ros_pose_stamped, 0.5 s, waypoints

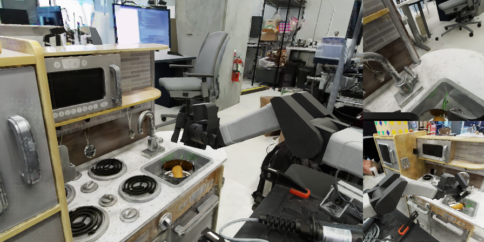R 708 -210 170, 84 -45 -29, -53 -78 -32, 74. Camera 196 399 550, 61 -71 -35, -75 -66 4
pose: {position: {x: 0.7081, y: -0.2102, z: 0.1696}, orientation: {x: 0.734, y: -0.327, z: 0.593, w: 0.044}}
gripper: {position: 0.0739}

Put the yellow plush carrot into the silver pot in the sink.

pose: {position: {x: 0.6616, y: -0.1964, z: 0.2126}, orientation: {x: 0.790, y: -0.338, z: 0.509, w: 0.056}}
gripper: {position: 0.0738}
